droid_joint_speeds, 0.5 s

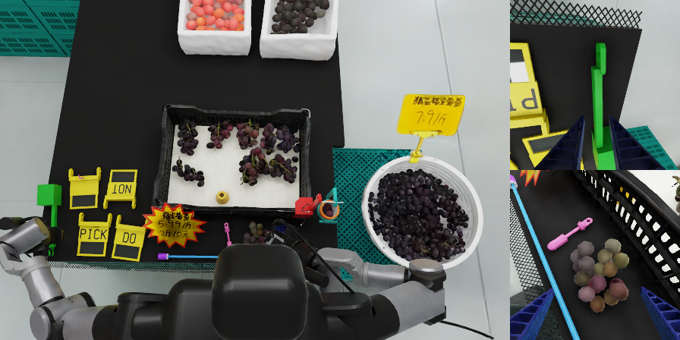R joints -28 -64 81 -123 11 24 -40, 228 -68 72, 37 65 -67, 87 -49 1, 102. L joints -1 52 25 -62 47 68 -58, 247 678 75, 13 23 -96, -8 97 22, 31. Camera 79 -8 1394, 29 -1 -96, 1 -100 2

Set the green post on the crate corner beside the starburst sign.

[0.00, 0.00, 0.00, 0.00, 0.00, 0.00, 0.00, 0.00, -0.26, 0.01, -0.09, 0.46, 0.00, -0.14, 0.19, 0.72]
